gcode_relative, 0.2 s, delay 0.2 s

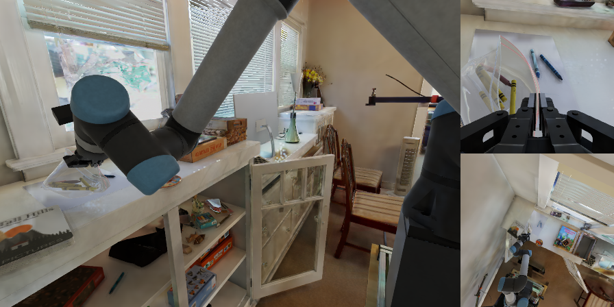R 712 286 108, 80 -26 -54, -18 -96 19, 3. Camera 134 534 270, 54 -79 -28, -83 -56 -4

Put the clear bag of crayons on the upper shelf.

G91 G1 X0.2 Y0.3 Z-0.3 A0.0 B0.0 C0.0 S0.0
